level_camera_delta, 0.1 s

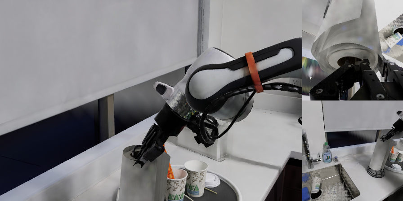R -31 415 870, -59 81 0, 5 3 -100, 17. Camera 733, 0 28 96, 100 0 0

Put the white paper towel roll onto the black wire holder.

R499499497500500500513
